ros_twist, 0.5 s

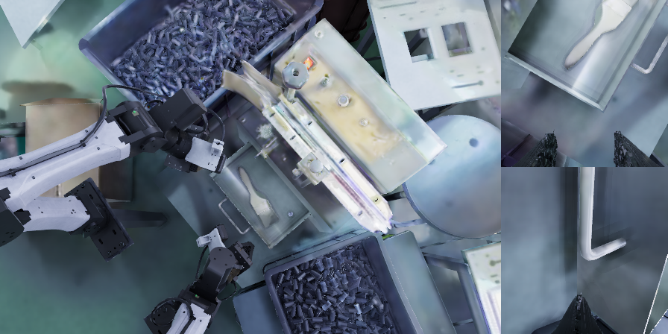R 274 -102 45, 68 4 -73, 73 5 68, 0. L 313 134 176, 24 -34 -91, -83 -56 -1, 39. Camera 316 -47 953, 9 13 -99, 81 -59 0

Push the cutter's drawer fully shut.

right_twist: {linear: {x: 0.040, y: 0.003, z: -0.007}, angular: {x: 0.00, y: -0.03, z: 0.00}}
right_gripper: {position: 0.000}
left_twist: {linear: {x: -0.002, y: 0.001, z: 0.000}, angular: {x: 0.00, y: 0.00, z: 0.00}}
left_gripper: {position: 0.040}
